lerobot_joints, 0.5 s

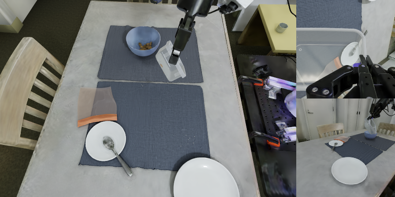R joints -22 -3 7 -136 53 126 -40, 515 -1 253, 25 60 -76, 10 77 63, 5. Camera 560 297 595, 4 -46 -89, -100 -7 0
{"j1.pos": -21.8, "j2.pos": -3.2, "j3.pos": 6.8, "j4.pos": -136.4, "j5.pos": 53.0, "j6.pos": 126.1, "j7.pos": -40.3, "grip.pos": 5}

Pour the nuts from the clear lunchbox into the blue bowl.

{"j1.pos": -16.4, "j2.pos": 6.1, "j3.pos": 12.1, "j4.pos": -126.7, "j5.pos": 31.4, "j6.pos": 122.0, "j7.pos": -8.2, "grip.pos": 0}
